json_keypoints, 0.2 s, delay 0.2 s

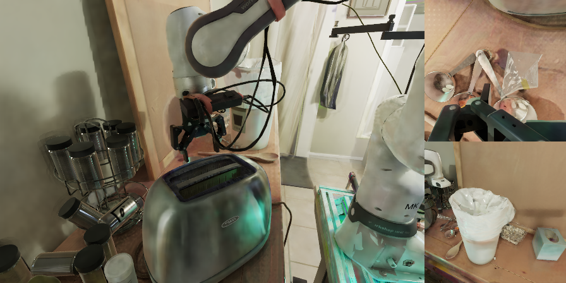R 450 21 120, -10 0 -99, 69 72 -7, 88. Camera 261 494 407, 29 -86 -43, -95 -31 -2
{"arm": {"points": [461.9, 20.2, 239.3, 412.7, -17.9, 123.5, 487.1, 59.5, 116.4]}}

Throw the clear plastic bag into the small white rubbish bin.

{"arm": {"points": [475.8, 21.9, 223.4, 421.3, -8.5, 107.6, 505.2, 58.5, 100.6]}}
